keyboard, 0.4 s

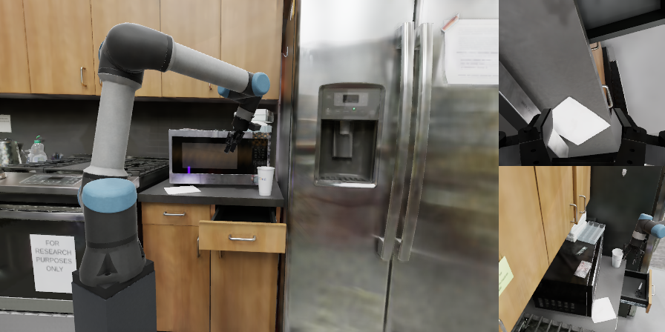R -86 73 1092, -38 91 19, -33 5 -94, 52. Camera 300, 0 13 99, 100 -3 0

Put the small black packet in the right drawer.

> a21 r80 w66 i5 e7 j7 x1
